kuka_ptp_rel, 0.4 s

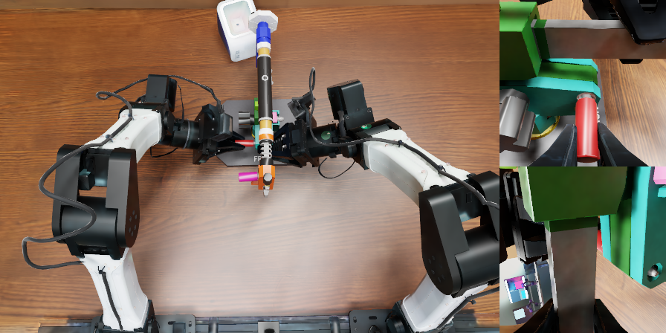R joints 16 108 61 -15 -62 33, 336 3 116, -1 91 -41, -1 -41 -91, 23. L joints -5 121 73 -33 66 78, 369 59 77, -2 -91 -41, -100 2 2, 14. Camera 49 44 896, 31 -1 -95, -2 -100 0

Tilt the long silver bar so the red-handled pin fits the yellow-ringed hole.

R: PTP_REL {A1 -0.07, A2 -0.17, A3 -0.73, A4 1.22, A5 0.24, A6 0.74}
R: GRIP(0.0)
L: PTP_REL {A1 1.32, A2 0.67, A3 1.21, A4 -3.36, A5 0.18, A6 3.12}
L: GRIP(0.0)
